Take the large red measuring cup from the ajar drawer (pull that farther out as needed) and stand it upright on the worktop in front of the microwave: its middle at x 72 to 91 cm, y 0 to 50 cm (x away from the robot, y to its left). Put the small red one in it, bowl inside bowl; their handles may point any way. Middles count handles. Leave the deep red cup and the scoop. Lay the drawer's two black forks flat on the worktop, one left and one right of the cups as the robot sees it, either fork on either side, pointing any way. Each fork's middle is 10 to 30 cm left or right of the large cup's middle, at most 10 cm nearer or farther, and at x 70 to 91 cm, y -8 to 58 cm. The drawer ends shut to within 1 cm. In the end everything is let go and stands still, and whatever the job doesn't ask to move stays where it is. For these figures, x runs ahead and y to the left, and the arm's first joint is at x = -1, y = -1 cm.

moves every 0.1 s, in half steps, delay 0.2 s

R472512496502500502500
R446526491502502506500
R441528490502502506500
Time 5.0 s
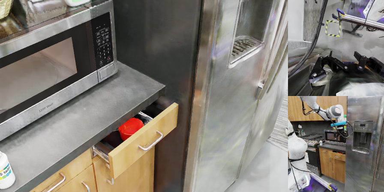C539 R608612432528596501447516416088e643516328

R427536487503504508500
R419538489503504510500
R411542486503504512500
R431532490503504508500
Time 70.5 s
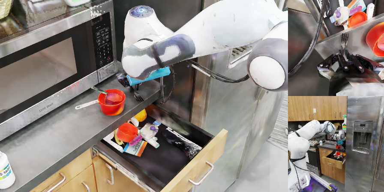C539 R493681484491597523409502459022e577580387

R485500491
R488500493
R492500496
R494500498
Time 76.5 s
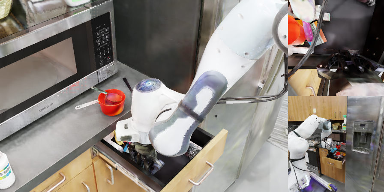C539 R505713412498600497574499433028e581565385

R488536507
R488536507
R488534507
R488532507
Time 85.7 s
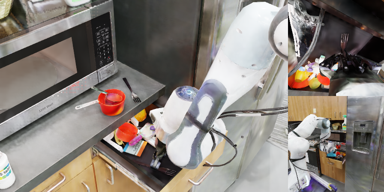C539 R512716422477597509465500406011e580563382

R508504499498500498489
R508504499
R508504499
R508504499
R508504499
R508504499
R508504499
R508504499
R508504499
R508504499
R508504499
R508504499
R508504499
R508470499
R506434498
R504392498
R502354494
R487334477
R472330460496496498490
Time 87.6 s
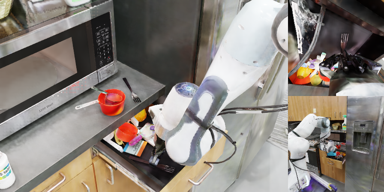C539 R510711424476597510465501406011e581560381

R446344438496494498490
R429360425496492498490
R412380426496492496490
R400390438496492496490
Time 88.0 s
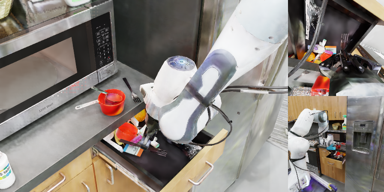C539 R502690421475596510466501406011e585548374

R402414466498494496490
R408436490
R415452509500496496490
R439472514
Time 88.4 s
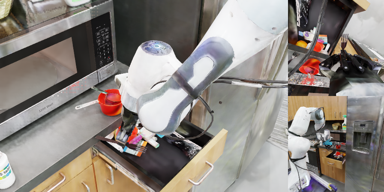C539 R486675412474596507470499405011e584543366

R436488526
R430496532
R417498539500496496490
R430498534
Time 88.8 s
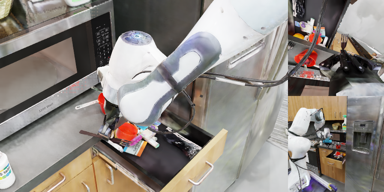C539 R475671412474596507471499404011e581546365

R425500537502496496490
R421500541502496496490
R413500547502496496490
R427498541
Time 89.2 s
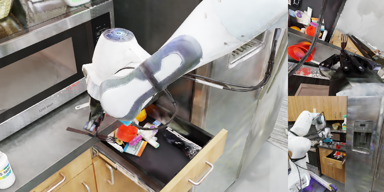C539 R465671416474596506471498404011e576554367

R423500543
R423502545502496496490
R421502547504496496490
R431500544
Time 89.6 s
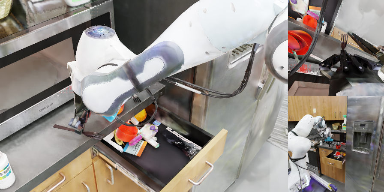C539 R454672420474596505472498404011e570565369

R447514539
R462522534
R474526530
R482522529
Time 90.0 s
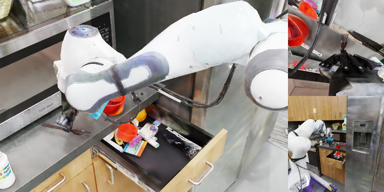C539 R445674423474597505473498404011e565579370

R488514527
R494508524
R499504522
R503498520
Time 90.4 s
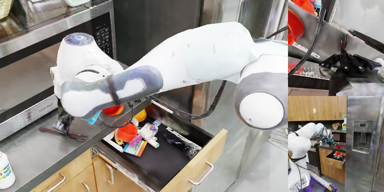C539 R441679424474596505474498404011e563589370

R507498520
R509500519
R511502519
R511502519502498496514
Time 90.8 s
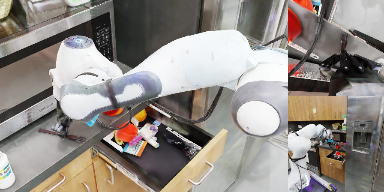C539 R440681424474596506473499404011e563593370

R511500519502498496511
R513500517502498496511
R513502517
R515500517
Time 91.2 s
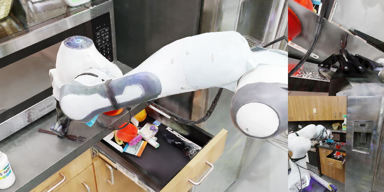C539 R440681425473596506473499404021e563593370

R513500517
R511500515
R509500511
R504500504
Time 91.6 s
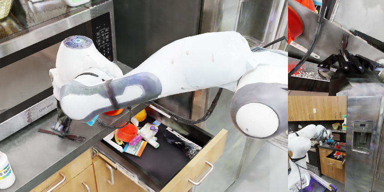C539 R441681426474596507474500403022e563594370

R502500500
hold
hold
hold
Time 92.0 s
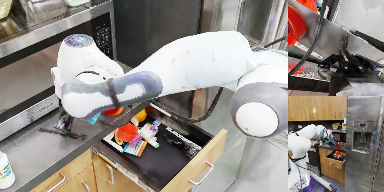C539 R442681427475597507474500404022e563594371

hold
hold
hold
hold
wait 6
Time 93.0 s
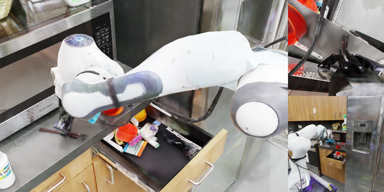C539 R442681427475597507474500403022e563593371

R504466492
R509432489
R531402482500502498500
R555378481500506498500
R584404477498510496500
R608440475498514496500
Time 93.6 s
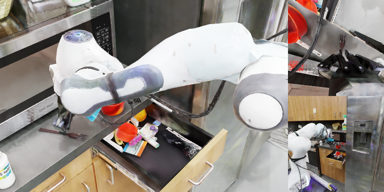C539 R442676425475597506475500403022e564587370

R622474474498516496500
R604490477498516496500
R604496479498518498500
R603492481498518498500
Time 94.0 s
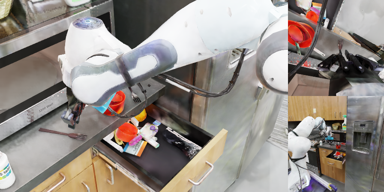C539 R453669422478597506473500404022e569568370

R607490483500520500500
R589484490500518500500
R591482492500520500500
R593482492500520500500
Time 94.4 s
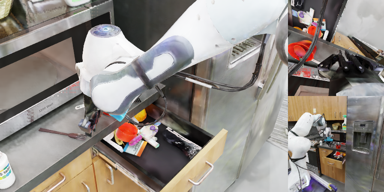C539 R465672418481598505469499405022e574557368

R601484490500522500500
R582482495500520502500
R584482495500520502500
R587482493500520504500
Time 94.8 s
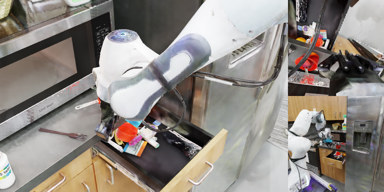C539 R478674415483598505465499406022e579549367

R595484492500522502500
R576482497502520504500
R578480497502520504500
R580480495500522504500
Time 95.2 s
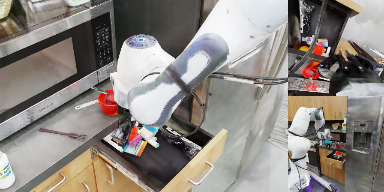C539 R490676412486599505461499408022e584543365

R591484494500522502500
R574482501500520504500
R574482501502522504500
R578482499502522504500
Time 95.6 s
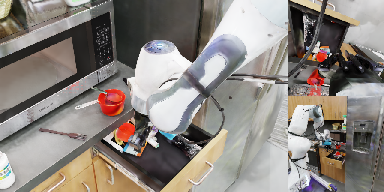C539 R502678408488599505457499410022e588538363

R586484495502524504500
R568480500502520504500
R570480500502522504500
R574480501502522504500
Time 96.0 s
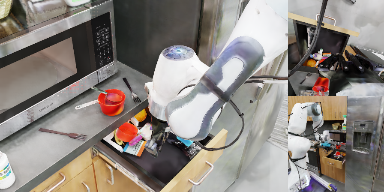C539 R514680405490599505453500412022e592535361

R584484499502524504500
R568482502502520504500
R568482502502522504500
R570484502502522504500
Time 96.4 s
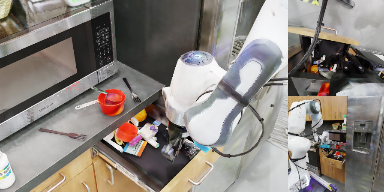C539 R526682402492600505449500414022e596531359

R580486501502524504500
R564484506502522504500
R564492506502522504500
R564500508502524504500
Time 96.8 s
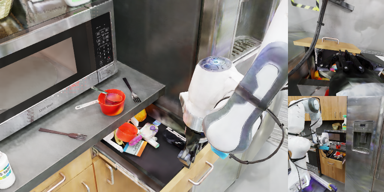C539 R538684399494600504445500417022e599529358

R570510506502526504500
R555506512504524504500
R545522517504520504500
R537538522504516506500
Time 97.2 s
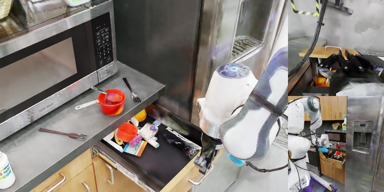C539 R549687396496600503440500420022e601528358

R535558524504514506500
R524552528504512506500
R514564531504510504500
R504572536506508504500
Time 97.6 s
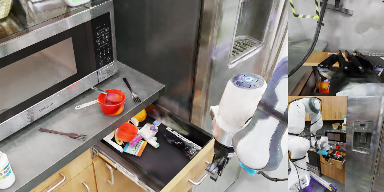C539 R557693395496600503437500422022e599530361

R498584538506506506500
R491570542506506506500
R483572553504506504500
R474570562504506504500
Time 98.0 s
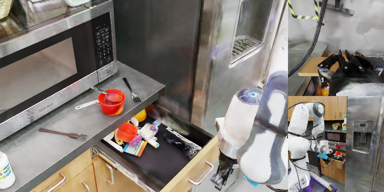C539 R561703394496600503437500423022e593537368

R457552573506506504500
R445534579506506504500
R430518588507506508500
R422506593509506509500
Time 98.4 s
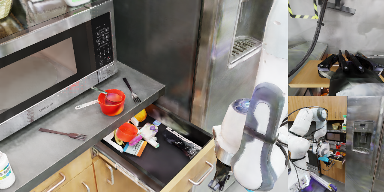C539 R560712397496600503436500423022e588545374

R418502597509506511500
R416502599509506511500
R413498601511506513500
R405496610513504513500
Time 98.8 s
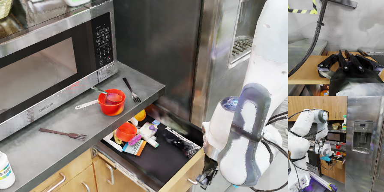C539 R552714404493600505436500423022e586549376

R401496614513504513500
R407496608513504513500
R405496610513504513500
R405496610513504515500
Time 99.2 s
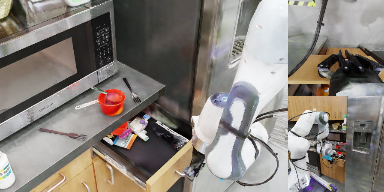C539 R542714413488599509436499423022e584553378

R411496605513504513500
R409496608513504513500
R407496610513504513500
R411496605513504513500
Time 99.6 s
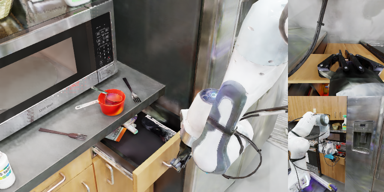C539 R532715421483598513436499423022e582557379

R409494608513504513500
R405494610513504515500
R411494607513504513500
R409492608513504513500
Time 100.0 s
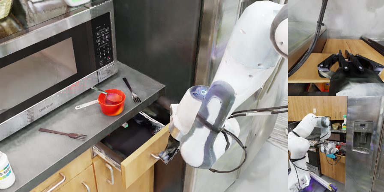C539 R522715430479596517436499423022e580562381

R407492610513504513500
R411492605513504513500
R413492605513504513500
R418492599513504513500
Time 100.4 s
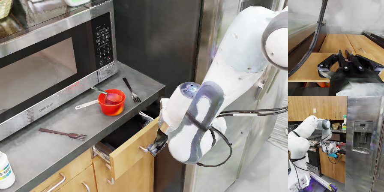C539 R512715439474594521436499424022e578568383

R430492588511504511500
R441490580509504509500
R447490573508504504500
R452488569506504504500
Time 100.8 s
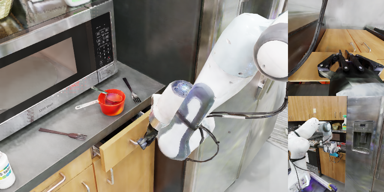C539 R503715446470592525435499424022e577574384

R456488565504504502500
R460488562506504502500
R468488556506504502500
R471488554506504504500
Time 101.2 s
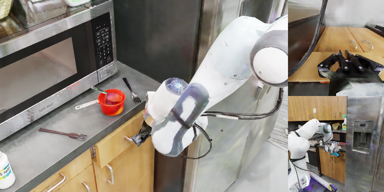C539 R499716450470592525435499424022e576577385

R471488552506504502500
R471488552504504502500
R471488552
R475488551504504502500
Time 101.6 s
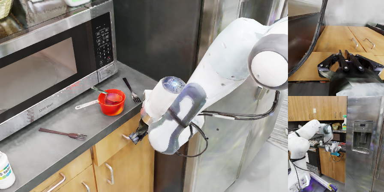C539 R496716452469592525435499424022e576579385

R479488547506504502500
R481488543506504502500
R485488541506504502500
R485488539504504502500
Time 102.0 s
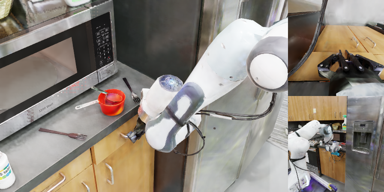C539 R495716454469592525435499424022e576580385

R487488539504504502500
R488488537504502502500
R490488531504502502500
R491488521
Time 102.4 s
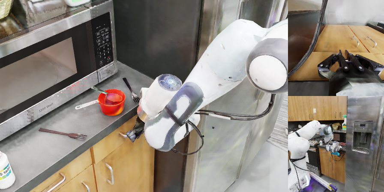C539 R494716455469592526435500424022e575581386

R493490510
R496492502
R496492502
R496492502
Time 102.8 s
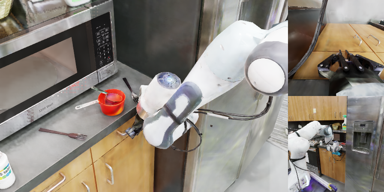C539 R493715459469591527435500424022e575583386

R519488481
R540484462
R547482457
R572454434500502500535
R592426416498502500535
R598404408496500498540
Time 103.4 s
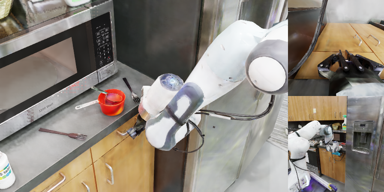C539 R495715458468590528435501424023e576580386

R583418417496500498540
R581412419496500498540
R564438432496500498537
R554460443496500498528
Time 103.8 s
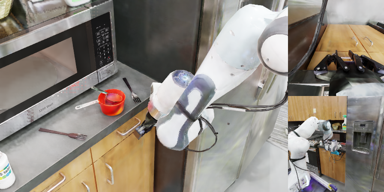C539 R502705452468590529435501424056e578569384

R541478453496500498519
R533488460496500500511
R528492466
R524492467
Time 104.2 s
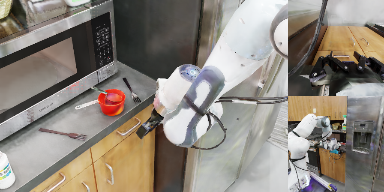C539 R507700448468590528435501424087e581561381

R522494469
R520498471
R517504477
R513506487
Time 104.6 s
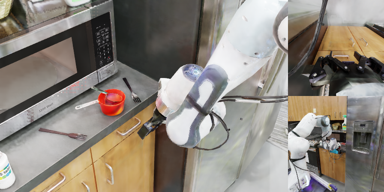C539 R508698446468590528434500424088e582559381

R506506494
R502506500
R498504504
R496502504
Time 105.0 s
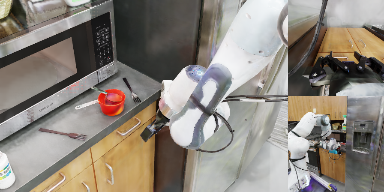C539 R510699444468591527434499425088e583557381

R496502504
R496502504
R496502504
R496502504
R496502504
R496502504
R496504504
R498504504
R498504502
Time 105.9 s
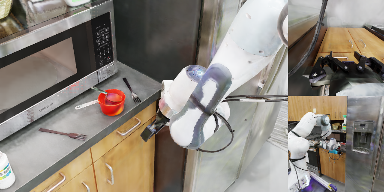C539 R510698444468591527435500424088e583558381

R498506502
R500506500
R500504500
hold
hold
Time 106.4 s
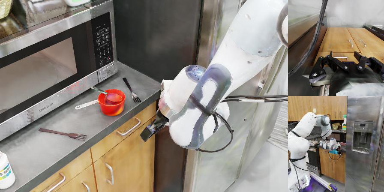C539 R510699444468591527435500424088e583558381

hold
hold
hold
hold
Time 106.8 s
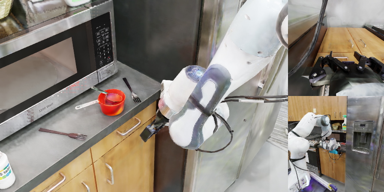C539 R510699444468591527435500424088e583558381

hold
hold
hold
hold
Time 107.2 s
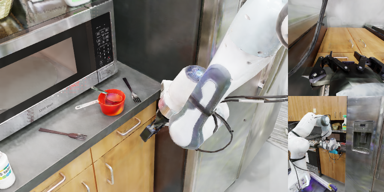C539 R510699444468591527435500424088e583558381

hold
hold
hold
hold
